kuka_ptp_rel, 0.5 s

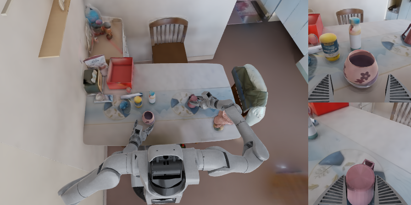R joints -78 -66 -3 -104 42 -34 32, 545 -298 76, 55 46 -70, 65 -76 0, 61. L joints 115 58 18 -149 -39 20 37, 355 100 93, 80 -28 -53, -34 -94 0, 118. Camera -122 44 1322, 47 -1 -88, -4 -100 -1

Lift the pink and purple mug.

R: PTP_REL {A1 -0.25, A2 -0.02, A3 0.06, A4 -0.08, A5 -0.05, A6 0.30, A7 -0.06}
R: GRIP(99.6)
L: GRIP(120.0)
